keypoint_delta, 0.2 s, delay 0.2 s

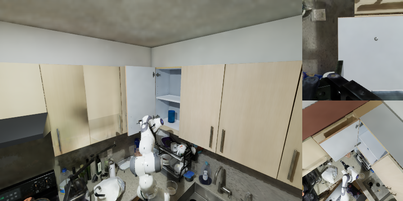R -142 592 1355, -72 42 55, -29 -91 31, 88. Camera 1285, 0 20 98, 100 0 0

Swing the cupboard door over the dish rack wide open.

done
